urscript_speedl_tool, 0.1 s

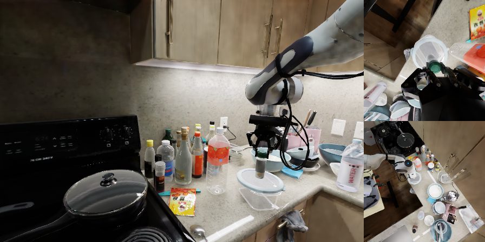R 344 282 700, 0 100 -1, -91 0 42, 40. Camera 490, 0 20 98, 100 -2 0

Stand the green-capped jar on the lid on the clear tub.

speedl(in_tool([-0.002, 0.000, 0.009, 0.00, 0.00, 0.00]), a=5)
rq_move(255)
